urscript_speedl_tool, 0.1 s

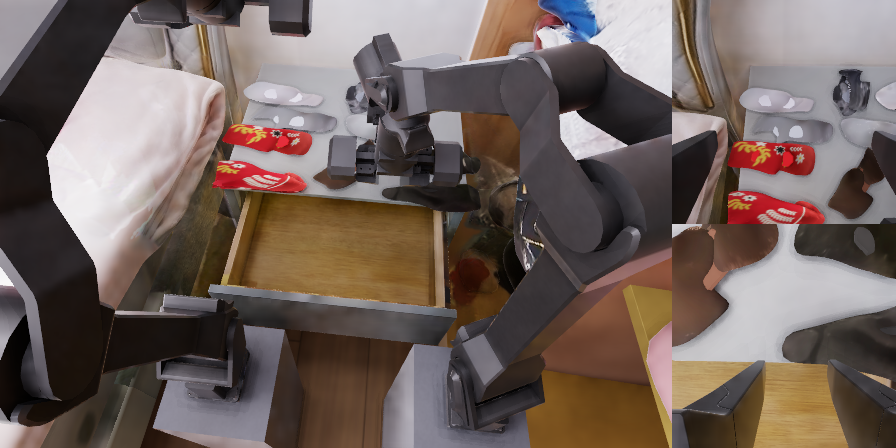R 86 502 412, 3 96 29, 100 -1 -8, 33. L -111 267 472, 9 66 75, 99 0 -11, 86. Camera 879, 0 84 55, 100 0 0

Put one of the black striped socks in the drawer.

speedl(in_tool([-0.002, -0.001, 0.042, 0.00, 0.00, 0.00]), a=5) # right
rq_move(155) # right
speedl(in_tool([0.000, 0.000, 0.000, 0.00, 0.00, 0.00]), a=5) # left
rq_move(0) # left
